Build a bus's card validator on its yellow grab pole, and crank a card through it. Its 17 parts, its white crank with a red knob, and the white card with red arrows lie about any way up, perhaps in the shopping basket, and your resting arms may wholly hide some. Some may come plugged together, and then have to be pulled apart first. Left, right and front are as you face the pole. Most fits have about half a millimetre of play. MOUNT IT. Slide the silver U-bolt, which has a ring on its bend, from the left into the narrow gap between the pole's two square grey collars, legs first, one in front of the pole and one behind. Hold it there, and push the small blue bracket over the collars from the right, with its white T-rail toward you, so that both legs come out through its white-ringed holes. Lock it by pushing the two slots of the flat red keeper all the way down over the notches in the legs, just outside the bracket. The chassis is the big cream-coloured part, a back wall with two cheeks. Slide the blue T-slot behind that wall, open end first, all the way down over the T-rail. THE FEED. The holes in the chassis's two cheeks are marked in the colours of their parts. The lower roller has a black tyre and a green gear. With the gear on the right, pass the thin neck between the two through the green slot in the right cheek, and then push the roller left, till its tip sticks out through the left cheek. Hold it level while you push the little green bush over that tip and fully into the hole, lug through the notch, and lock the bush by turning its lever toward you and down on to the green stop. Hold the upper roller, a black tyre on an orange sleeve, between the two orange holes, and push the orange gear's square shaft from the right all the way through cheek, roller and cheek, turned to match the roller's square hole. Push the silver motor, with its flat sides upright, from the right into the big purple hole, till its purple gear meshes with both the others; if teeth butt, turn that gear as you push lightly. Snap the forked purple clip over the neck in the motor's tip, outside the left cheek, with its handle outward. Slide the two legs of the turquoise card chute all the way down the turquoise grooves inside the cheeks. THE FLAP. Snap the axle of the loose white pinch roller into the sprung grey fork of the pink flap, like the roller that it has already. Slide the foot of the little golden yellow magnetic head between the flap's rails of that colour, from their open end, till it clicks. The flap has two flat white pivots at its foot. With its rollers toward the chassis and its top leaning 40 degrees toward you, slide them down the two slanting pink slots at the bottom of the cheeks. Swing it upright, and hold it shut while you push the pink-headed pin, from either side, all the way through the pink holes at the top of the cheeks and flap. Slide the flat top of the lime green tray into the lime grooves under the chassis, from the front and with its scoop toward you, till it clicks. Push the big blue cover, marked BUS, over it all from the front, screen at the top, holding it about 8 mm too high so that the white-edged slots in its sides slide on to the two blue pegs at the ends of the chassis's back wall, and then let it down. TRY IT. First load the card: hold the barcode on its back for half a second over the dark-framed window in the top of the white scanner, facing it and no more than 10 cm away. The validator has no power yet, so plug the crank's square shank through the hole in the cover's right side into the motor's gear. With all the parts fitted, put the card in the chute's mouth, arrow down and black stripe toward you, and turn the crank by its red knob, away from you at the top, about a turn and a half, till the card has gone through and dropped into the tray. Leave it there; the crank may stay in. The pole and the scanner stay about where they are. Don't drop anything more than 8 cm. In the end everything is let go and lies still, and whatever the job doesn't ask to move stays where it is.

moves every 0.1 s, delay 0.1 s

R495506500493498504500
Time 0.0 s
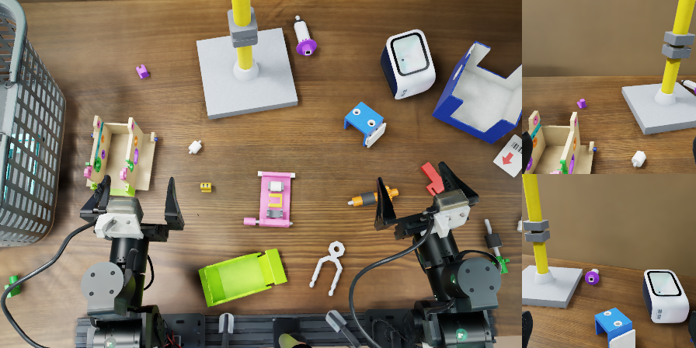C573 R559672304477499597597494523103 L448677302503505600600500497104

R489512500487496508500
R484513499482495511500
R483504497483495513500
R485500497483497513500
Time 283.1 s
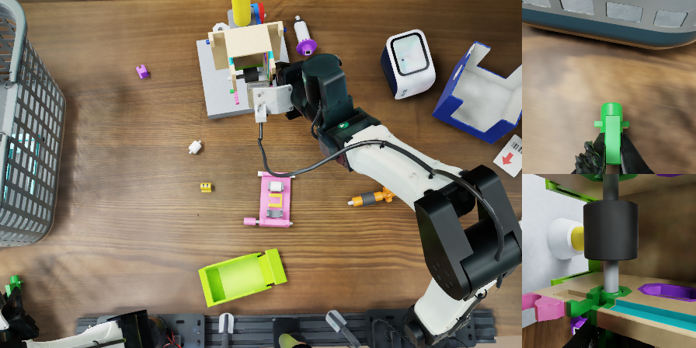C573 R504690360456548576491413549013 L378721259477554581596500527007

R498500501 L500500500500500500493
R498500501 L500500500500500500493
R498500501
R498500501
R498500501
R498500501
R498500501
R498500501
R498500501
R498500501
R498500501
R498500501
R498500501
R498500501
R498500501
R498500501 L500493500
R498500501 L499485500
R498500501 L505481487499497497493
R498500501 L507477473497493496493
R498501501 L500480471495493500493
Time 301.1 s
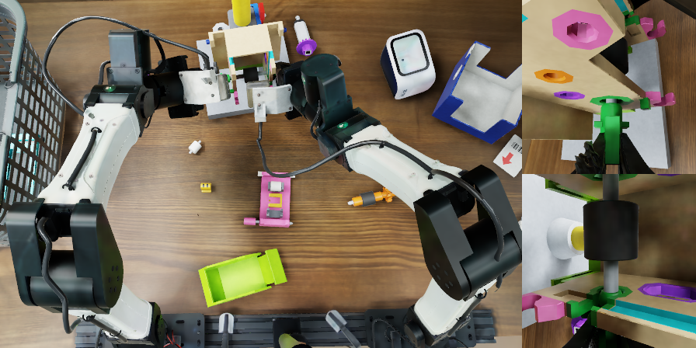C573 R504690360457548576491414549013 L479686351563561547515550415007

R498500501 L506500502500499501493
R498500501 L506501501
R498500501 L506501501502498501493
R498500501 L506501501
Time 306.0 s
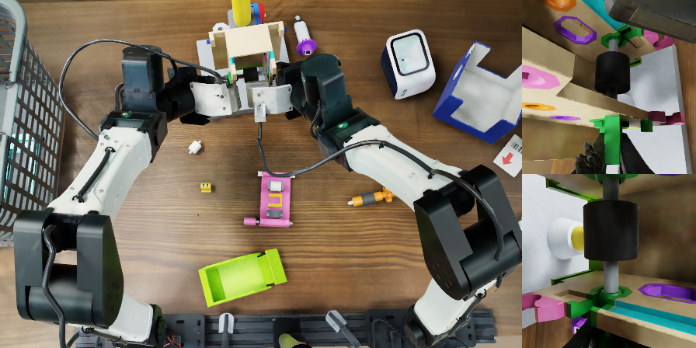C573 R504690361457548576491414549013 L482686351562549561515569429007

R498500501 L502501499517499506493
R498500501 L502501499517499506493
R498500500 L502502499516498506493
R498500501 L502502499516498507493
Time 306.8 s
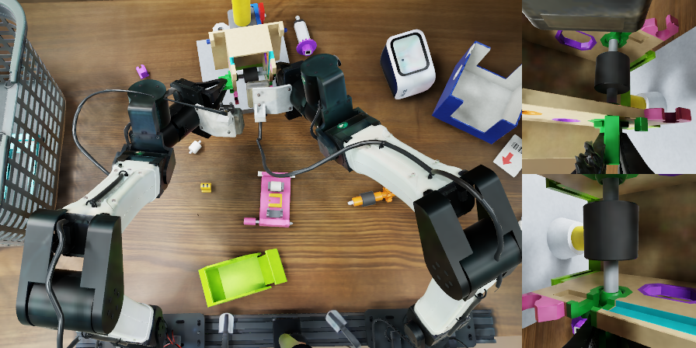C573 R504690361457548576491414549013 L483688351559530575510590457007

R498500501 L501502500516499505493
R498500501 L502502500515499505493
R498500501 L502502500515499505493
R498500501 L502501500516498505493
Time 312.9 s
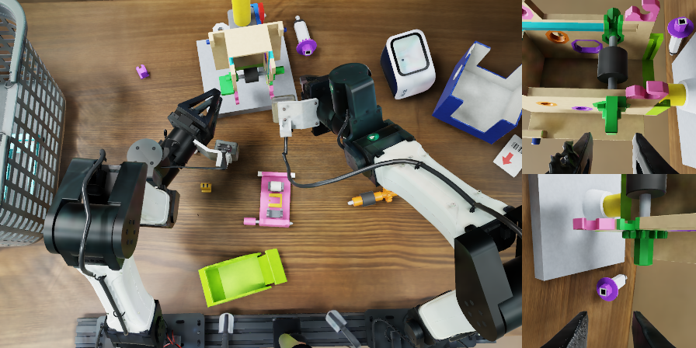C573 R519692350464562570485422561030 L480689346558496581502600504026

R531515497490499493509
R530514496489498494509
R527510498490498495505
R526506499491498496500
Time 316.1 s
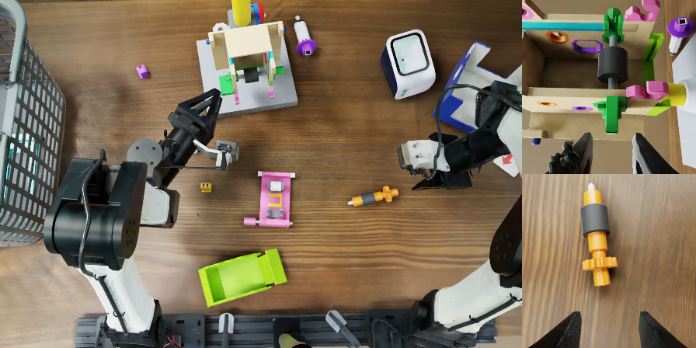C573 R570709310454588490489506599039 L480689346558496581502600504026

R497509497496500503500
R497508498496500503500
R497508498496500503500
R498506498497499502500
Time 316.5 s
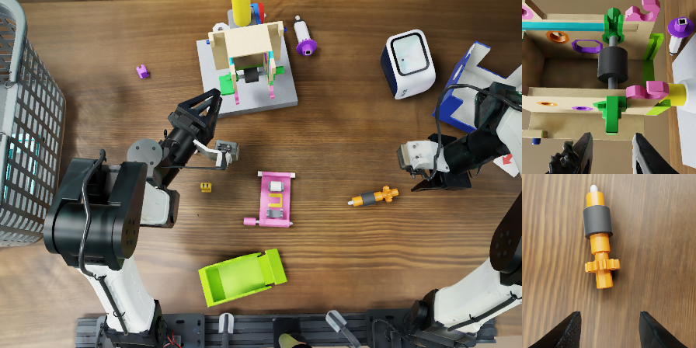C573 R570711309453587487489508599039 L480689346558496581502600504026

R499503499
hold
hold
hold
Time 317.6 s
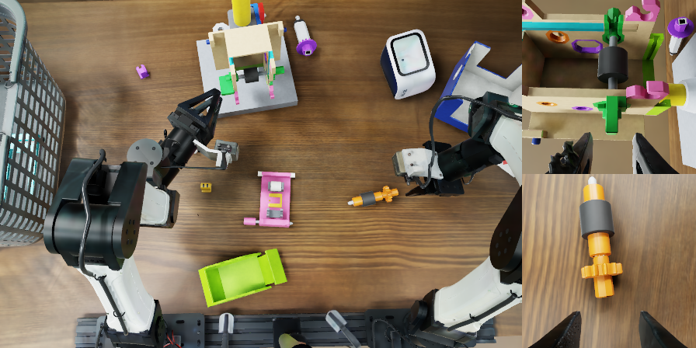C573 R568716307453588494490501599039 L480689346558496581502600504026

R496497498508506500500
R497500499508506500500
R497501498508506499500
R497501498508506499500
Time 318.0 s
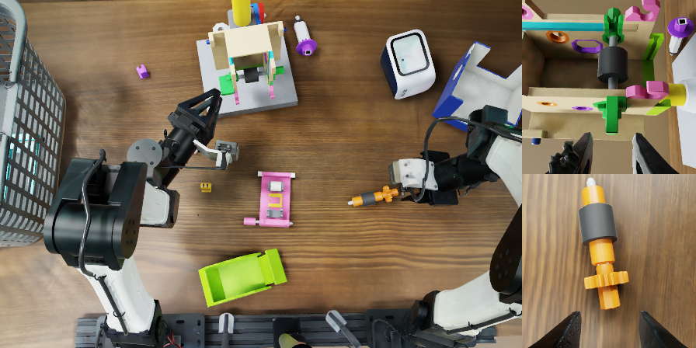C573 R567718306453588502493494600039 L480689346558496581502600504026

R496501498509506499500
R496500498508506500500
R497498498505505500500
R499496500503504500500
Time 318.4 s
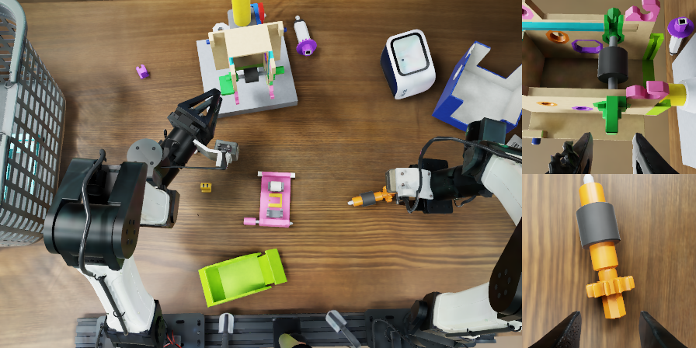C573 R566719305453588510497487599039 L480689346558496581502600504026

R500495502502503500500
R500495503502503500500
R500495503502502500500
R500495503503502500500
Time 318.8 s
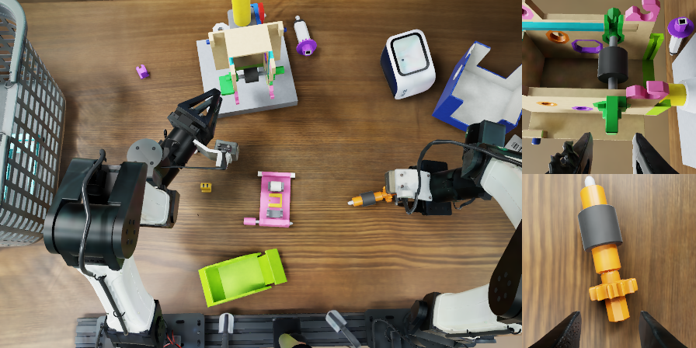C573 R566719305453588511498487599039 L480689346558496581502600504026

R500496502502502500500
R500497501
hold
hold
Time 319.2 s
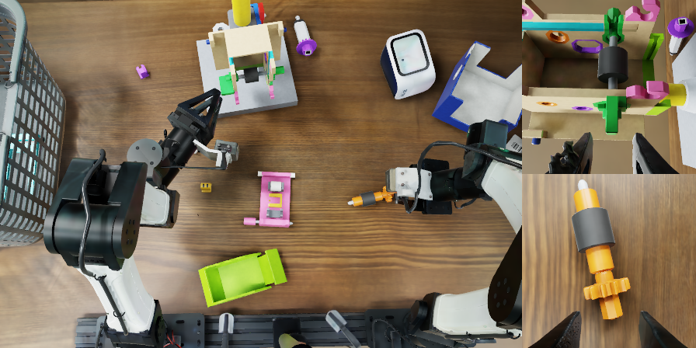C573 R566718306453588513500485599039 L480689346558496581502600504026

hold
R498503500
R497506500
R495508500
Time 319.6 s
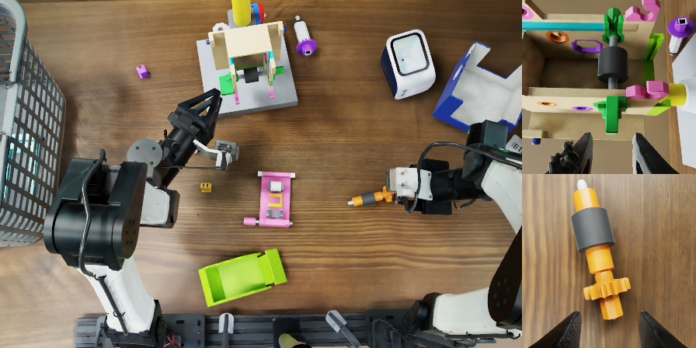C573 R566719306454588514500484599039 L480689346558496581502600504026

R495506499
R494507499
R493509500
R491510499
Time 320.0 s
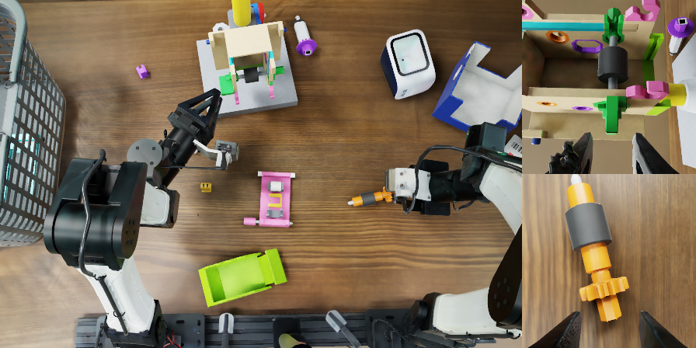C573 R566720307454587516502483598039 L480689346558496581502600504026

R491509498497497501500
R493508496497497501500
R494507497497497501500
R494506497498498500500
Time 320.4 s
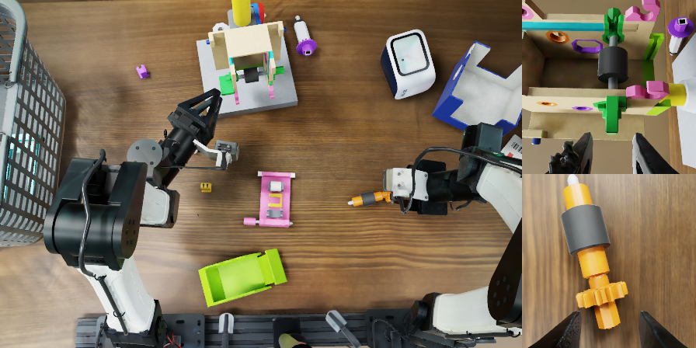C573 R565721307454587516502483599039 L480689346558496581502600504026

R494506498498498500500
R494506497498497500500
R497505498
R499503499
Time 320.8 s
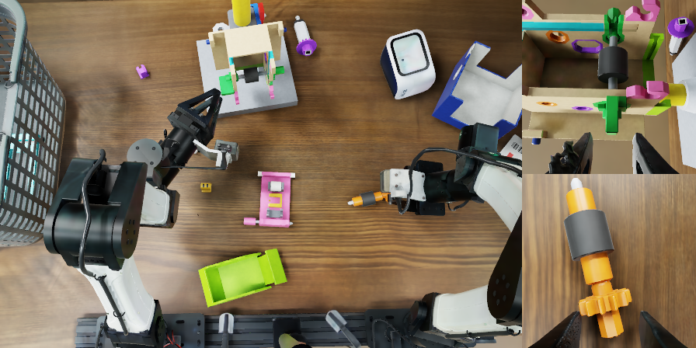C573 R564722306454587514501485599039 L480689346558496581502600504026

hold
hold
hold
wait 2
R501500501500500500460
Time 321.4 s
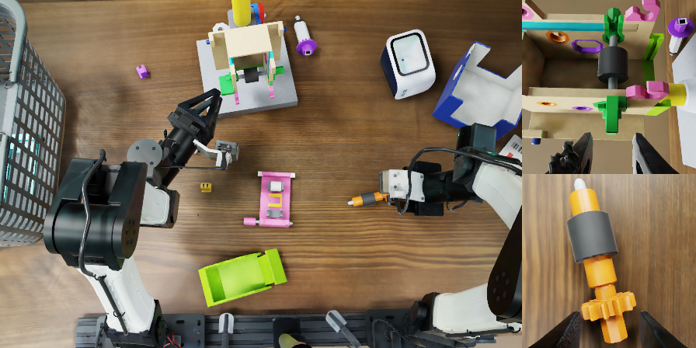C573 R564722306453587513500485599039 L480689346558496581502600504026

R500500501500500500460
R501500501500500500475
R501499501500500500487
R501499501500500500487
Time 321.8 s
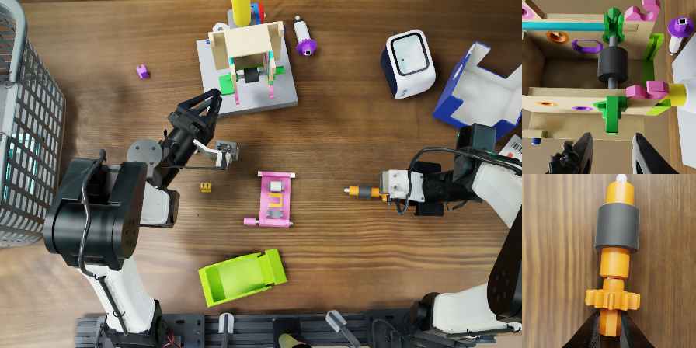C573 R564722306453587513500485599013 L480689346558496581502600504026

R501499502500500500487
R501499502
R501499502
R501499502
R501499502
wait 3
L497503494495499496500
L494507488489497492500
L497504487486497487500
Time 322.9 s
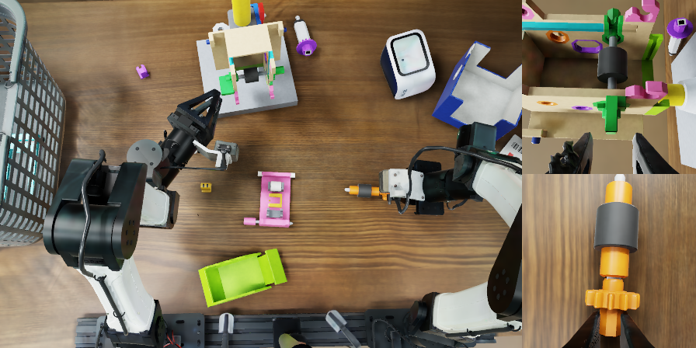C573 R564722306453587513499485599013 L479690344558497581505600501026

L500501491484496483500
L504497495484495480500
L506496496484495478500
L508495496485495477500
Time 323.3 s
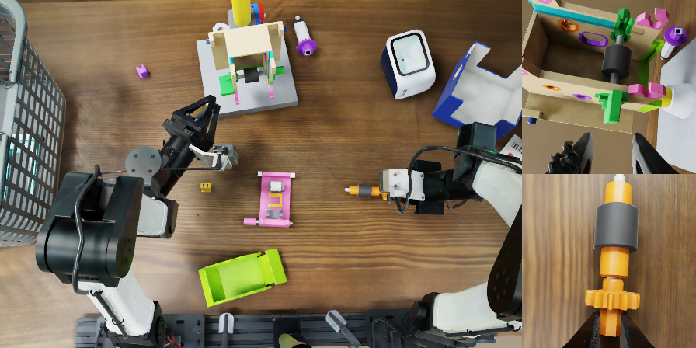C573 R564722306453587513499485599013 L479688342554498584522597488026

L507495497485494476500
L507495497485494475500
L507494497485494475500
L506494497485494475528
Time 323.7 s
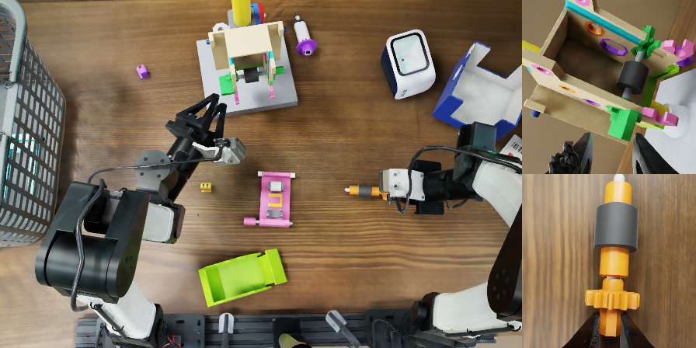C573 R564722306453587513499485599013 L481684341549497587544587478026

L506493497486494475528
L506493497487494475513
L507494497487494474500
L506495497487495474500
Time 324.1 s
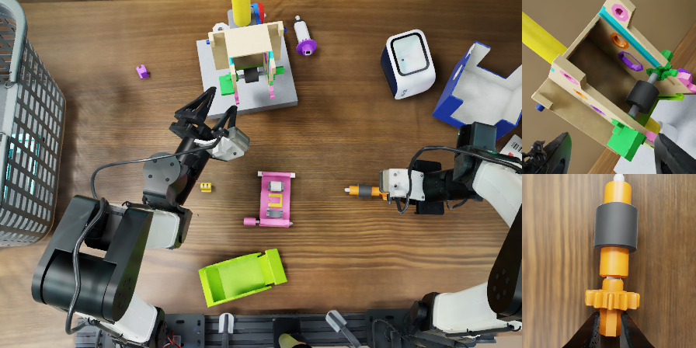C573 R564722306453587513499485599013 L484680340544495590565571472053

L506495497488495474500
L505496497488495474500
L506498497488495475500
L506498497488495475500
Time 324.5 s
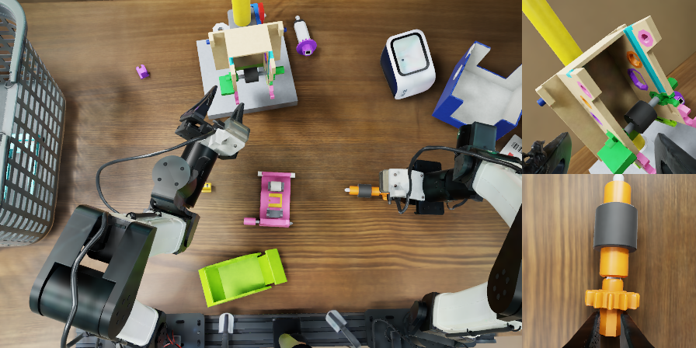C573 R564722306453587513499485599013 L486677339539494592581550469053

L506498497489495474500
L505497497490495474500
L505498497490495474500
L505498497490495474500
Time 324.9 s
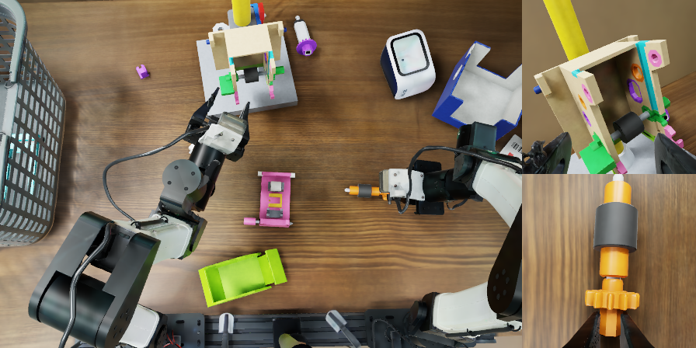C573 R564722306453587513499485599013 L487675338533494594592525469053

L506498498490495474500
L506499498491495474500
L506497498492495474500
L506496498493495473500
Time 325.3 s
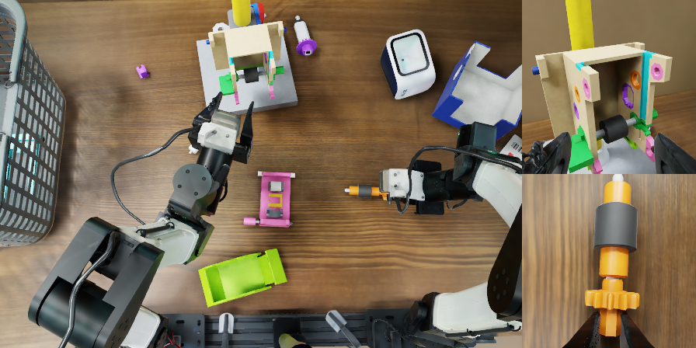C573 R564722306453587513499485599013 L489675337527495596596499472053

L506495499493495473500
L506495499493495473500
L506494499494495473500
L507493499495495473500
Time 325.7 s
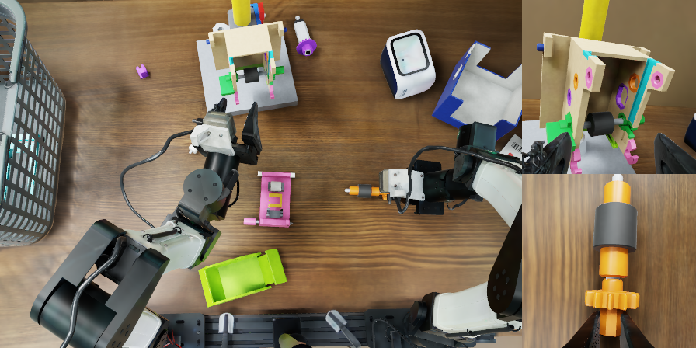C573 R564722306453587513499485599013 L490675336522496598594473478053

L507494499495495473500
R500493500 L508495499495495473500
R500485500 L508496499495495473500
R498474510504500498490 L508496499495495473500
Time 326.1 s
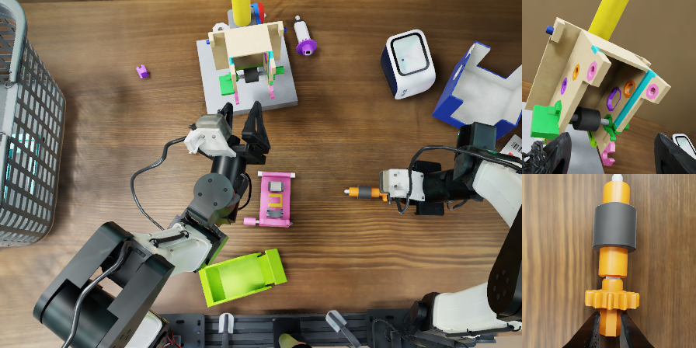C573 R564721305453587511499487599013 L491674335516496599584448484053

R495466521507499496490 L507497499495495474500
R494474519506499497490 L506497500497496480500
R488478521505499497490 L506497499498496482500
R484481522504499497490 L507498499498497484500
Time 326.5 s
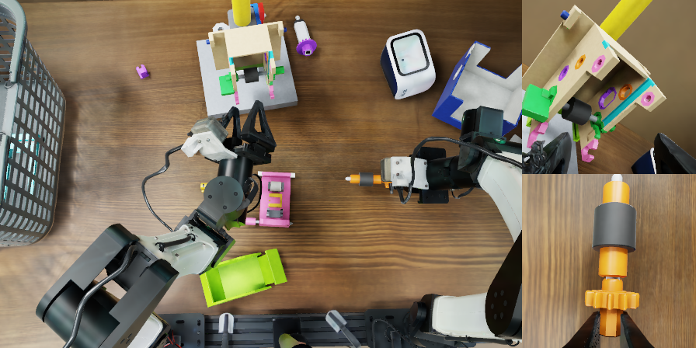C573 R562712311455588517497480598013 L492674334511497599571431490053

R480476528506499496490 L508498499498497483500
R486482521505500497490 L507499500499497488500
R484484520505501498490 L507500500498497487500
R480483521505500498490 L508502499498497487500
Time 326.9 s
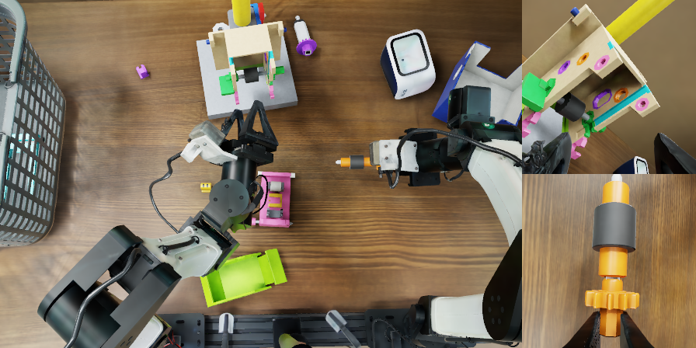C573 R557706318457588521494474597013 L492673333508497600561421493053

R474477527507500498490 L509502499498497485500
R481483521506501498490 L508504500498498489500
R480485519506501499490 L508505500498498489500
R477484519506501499490 L509506499497498488500
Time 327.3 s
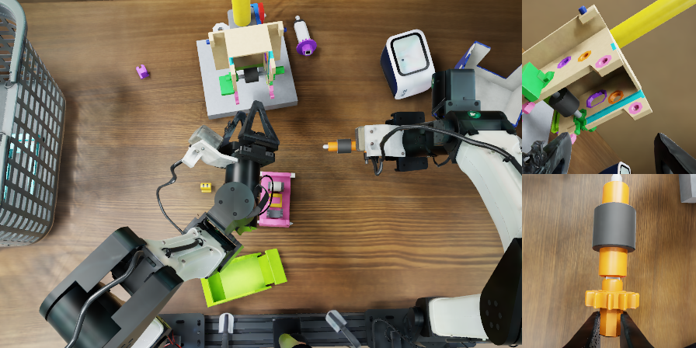C573 R550700325457587526492468595013 L492673332505497600549413495053

R470478525508500500490 L511505498497498486500
R478484519506501500490 L509505499498498489500
R477486516505501501490 L508506499498498489500
R474486515504501501490 L509507498498497488500
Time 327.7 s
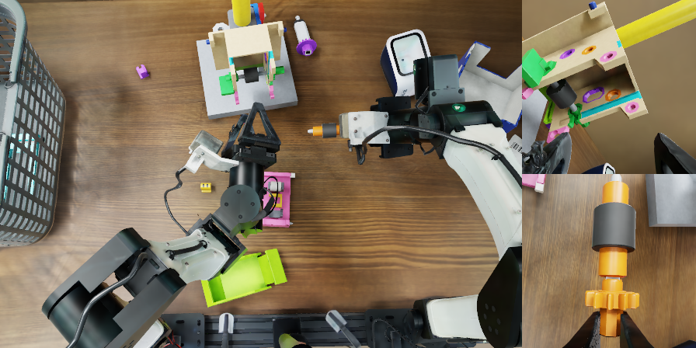C573 R542693330456584532491461591013 L493673331502497600538407497053

R466480519506500502490 L510506498498497485500
R475487516504501501490 L509505499498498489500
R475490513503502501490 L508505499499498488500
R471489512503502502490 L509506498498498488500
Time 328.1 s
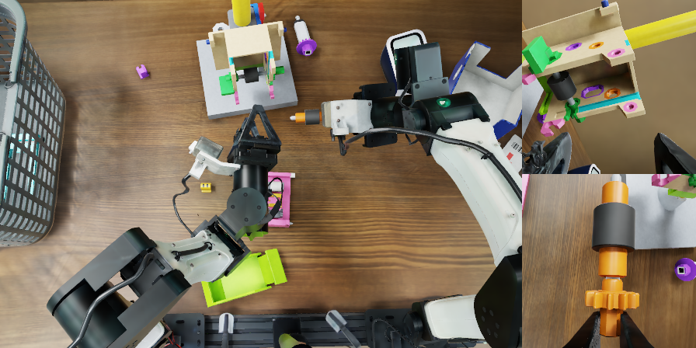C573 R533687334454581537490454589013 L494673330499498600525403498053

R464484514505501503490 L510506497498497486500
R473488511504501502490 L509505498498498489500
R474491509503502502490 L509506498499497489500
R474492508502502502490 L509508497499498490500
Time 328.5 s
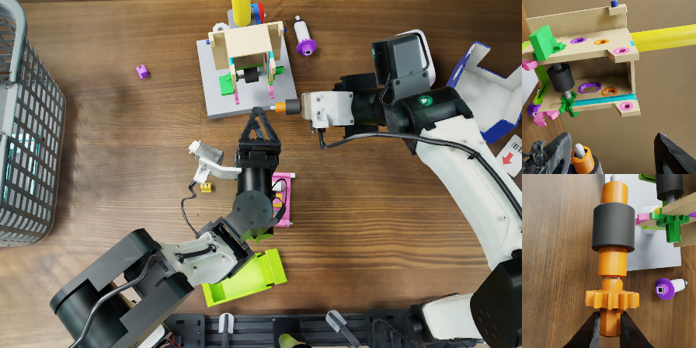C573 R523681337451577540491449586013 L494673329497498600511401499053

R471490507503501502490 L509508497499498490500
R475491507503501502490 L508506497499498490500
R482495506 L508505499499498493500
R485499506 L508505500499499496500
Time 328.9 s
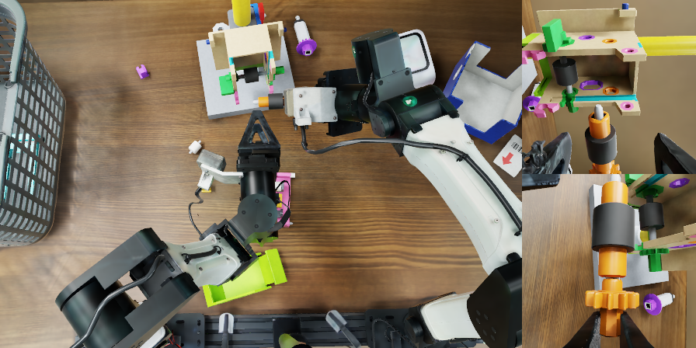C573 R516677337449574542491446584013 L495674327494499600501400499053

R485500505500502501490 L508505501
R485500504 L508506500
R486500504 L509506500
R486500505501501500490 L509506501
